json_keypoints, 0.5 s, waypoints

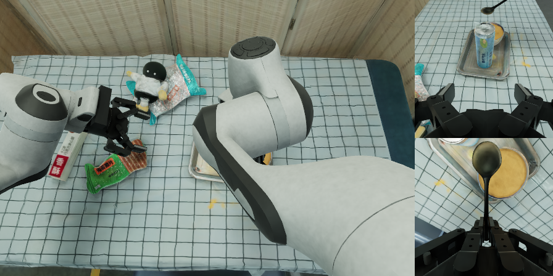R 466 -127 193, -21 -16 -96, 65 -76 -2, 6. L 527 166 172, 3 -75 -67, -100 -4 0, 85. Camera 241 -26 860, 37 4 -93, 5 -100 -2
{"right": {"points": [491.4, -107.7, 309.0, 457.7, -117.5, 193.5, 474.6, -136.9, 193.1]}, "left": {"points": [523.3, 255.1, 251.5, 474.3, 163.4, 171.8, 579.0, 167.8, 171.4]}}

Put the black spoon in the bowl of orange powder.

{"right": {"points": [508.3, -141.4, 248.7, 467.4, -164.4, 137.8, 481.0, -179.5, 137.8]}, "left": {"points": [522.9, 255.0, 251.5, 473.9, 163.4, 171.7, 578.8, 167.8, 171.3]}}
